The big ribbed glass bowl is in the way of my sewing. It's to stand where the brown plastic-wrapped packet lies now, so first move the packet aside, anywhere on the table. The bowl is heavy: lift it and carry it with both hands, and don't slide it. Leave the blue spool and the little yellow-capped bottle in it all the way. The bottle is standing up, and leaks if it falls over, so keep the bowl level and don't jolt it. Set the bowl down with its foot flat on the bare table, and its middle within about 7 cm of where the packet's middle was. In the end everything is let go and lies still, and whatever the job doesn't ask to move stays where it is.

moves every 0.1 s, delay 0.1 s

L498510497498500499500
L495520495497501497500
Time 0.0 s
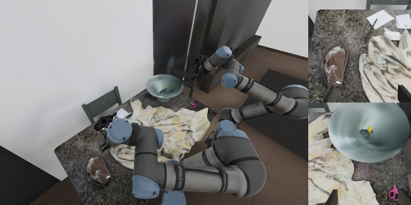C546 R575660469464587533569501572087 L448661338466587535568498573087

L489542489493502494500
L484561484490503491500
L480578480488503489494
L478590477486504488494
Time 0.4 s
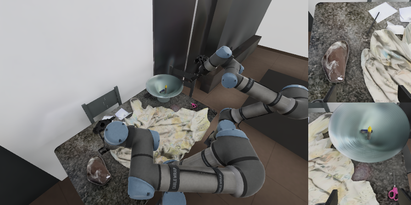C546 R575660469464587533569501572087 L446669336470590531569498572087

L477596475485504487492
L476600474484504487490
L476601474484504486492
L476602473484504486495
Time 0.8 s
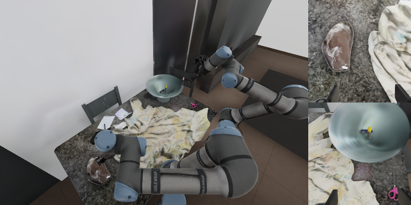C546 R575660469464587533569501572087 L440691330481596520571499570081

L476600474484505486494
L477598474484505486500
L481584478487504488500
L484570482489503490500
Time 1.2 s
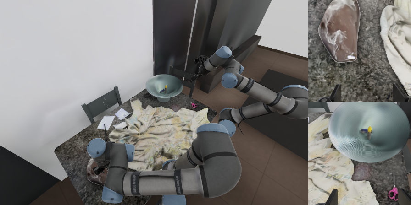C546 R575660469464587533569501572087 L434715323493599508573500568076

L490548488492502494500
L494530493495501496500
L497517496497501498500
L498509498
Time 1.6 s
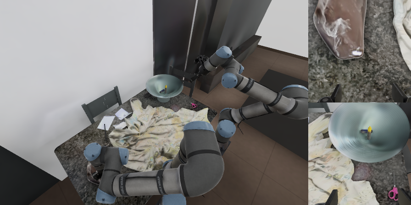C546 R575660469464587533569501572087 L431728320499600501575500567074

L499504499
L500502500
hold
hold
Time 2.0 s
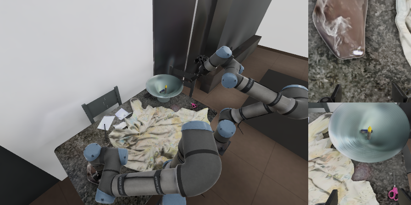C546 R575660469464587533569501572087 L431730319500600500575500566074

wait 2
L498510497
L496520493
L491540486
L487557479
L487564478
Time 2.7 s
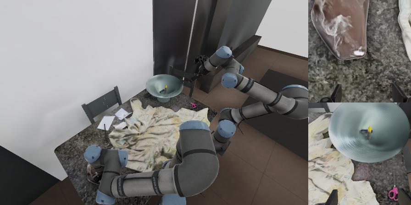C546 R575660469464587533569501572087 L430735318500600499575500566074

L487566478
L491560483
L493552488
L496546492
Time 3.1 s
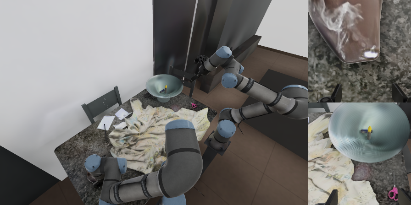C546 R575660469464587533569501572087 L427750313500600499575500566074

L498542495
L494535501
L490529507
L484520513
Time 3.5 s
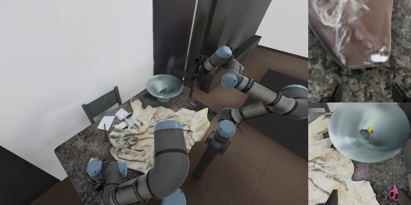C546 R575660469464587533569501572087 L426760312500600499575500566074

L479512518
L474506521
L472503524
L466501529
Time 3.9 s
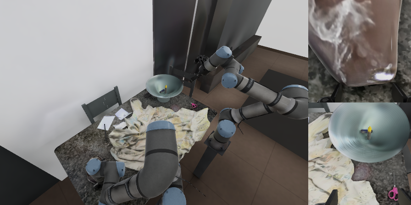C546 R575660469464587533569501572087 L422764316500600499575500566074

L461500534
L456500538
L452500541
L451500543
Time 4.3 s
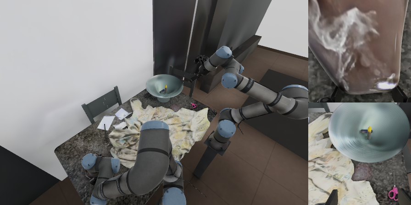C546 R575660469464587533569501572087 L413764323500600499575500566074

L450500544
L450500544
L450500544
L450500544
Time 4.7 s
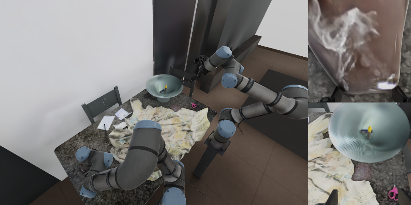C546 R575660469464587533569501572087 L401764333500600499575500566074

L450500544
L450500544
L450500544
L454500541
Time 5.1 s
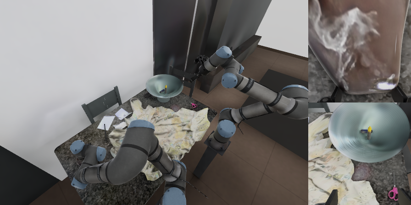C546 R575660469464587533569501572087 L389764343500600499575500566074

L458499537
L470499527
L480499518
L489500510
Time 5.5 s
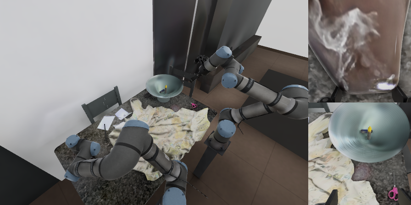C546 R575660469464587533569501572087 L379764352500600499575500566074

L494500505
L497500502
hold
hold
